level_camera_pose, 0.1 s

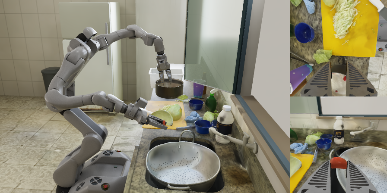R 110 658 1322, 91 42 1, 1 0 -100, 49. L 174 596 1947, 23 97 4, -97 23 8, 48. Camera 920, 0 34 94, 100 0 0
R528665580591542501501500400049 L543649737523597504403523508048

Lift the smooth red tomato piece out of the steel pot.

R528666578589546497495502400048 L544649743525597507404524514049
